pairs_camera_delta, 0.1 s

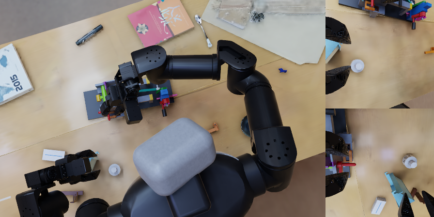R -191 20 1293, -35 46 82, -89 12 -45, 32. L -235 194 1246, 49 -2 87, 24 96 -12, 46. Camera 1403, 0 -16 -99

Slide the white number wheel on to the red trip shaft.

R: position x=+0 y=+0 z=+0 rotation rx=+0.0 ry=+0.1 rz=+0.0 grip=+1 | L: position x=-1 y=+11 z=-2 rotation rx=-0.9 ry=-0.7 rz=-0.3 grip=+2
